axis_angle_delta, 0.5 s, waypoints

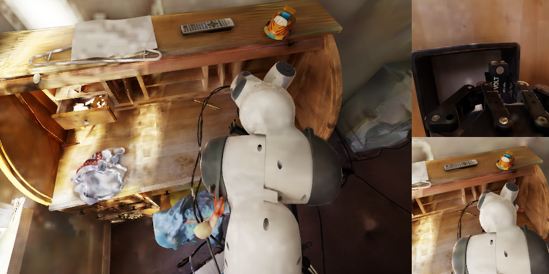R 492 533 263, 2 21 -98, 43 88 20, 28. Camera 3 179 1026, 26 42 -87, 85 -53 0

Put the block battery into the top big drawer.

position: -0.9 -1.4 1.1; rotation: -0.92 0.34 0.20 2.5; gripper: 0.0
